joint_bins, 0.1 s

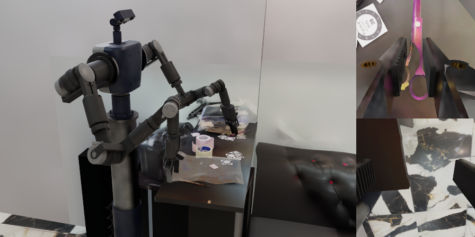R joints -57 64 88 -104 34 134 12, 457 -403 128, -2 2 -100, 1 -100 -2, 74. L joints -123 -96 134 -85 4 116 -95, 580 300 84, 22 31 -93, 83 -55 1, 17. Camera 944 -1676 892, -32 88 -34, 94 34 0

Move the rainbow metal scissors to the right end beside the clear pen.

128 128 128 128 128 128 128 253 128 129 129 128 127 128 127 34
